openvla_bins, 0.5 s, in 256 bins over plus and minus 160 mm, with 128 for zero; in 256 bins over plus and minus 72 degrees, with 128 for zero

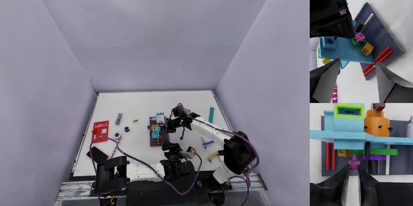R 63 183 819, -71 40 57, -5 -84 54, 15. L 86 252 741, 12 -56 82, 54 73 42, 59. Camera 878, 0 -62 -79

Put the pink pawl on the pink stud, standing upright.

126 128 128 128 129 128 0 128 128 128 128 128 128 161
